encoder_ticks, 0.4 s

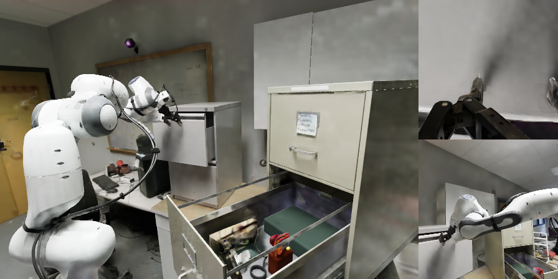R joints 27 5 -3 -94 -27 138 33, 701 248 588, 70 -2 -71, -4 100 -7, 80. Camera -155 -573 764, 80 55 -23, 56 -83 -5
2354,2108,2009,979,1742,3618,2426,80

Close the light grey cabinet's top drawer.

2321,2327,2013,1270,1802,3578,2330,80
